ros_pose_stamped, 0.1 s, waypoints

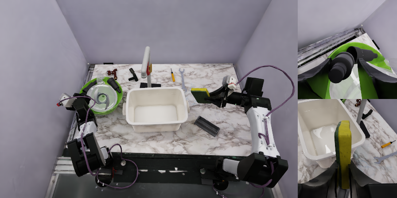R 292 -192 300, 31 93 -18, 95 -29 11, 13. L 311 507 176, 70 70 -13, 64 -53 56, 49. Camera -162 30 974, 53 8 -85, 10 -99 -3
right_pose: {position: {x: 0.2925, y: -0.1918, z: 0.2999}, orientation: {x: -0.597, y: -0.483, z: -0.539, w: 0.346}}
right_gripper: {position: 0.0130}
left_pose: {position: {x: 0.3113, y: 0.5071, z: 0.1758}, orientation: {x: -0.577, y: -0.482, z: -0.656, w: 0.060}}
left_gripper: {position: 0.0494}

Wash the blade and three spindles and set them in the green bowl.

right_pose: {position: {x: 0.2933, y: -0.1924, z: 0.3006}, orientation: {x: -0.596, y: -0.483, z: -0.537, w: 0.351}}
right_gripper: {position: 0.0000}
left_pose: {position: {x: 0.2936, y: 0.4956, z: 0.1783}, orientation: {x: -0.575, y: -0.479, z: -0.661, w: 0.057}}
left_gripper: {position: 0.0519}
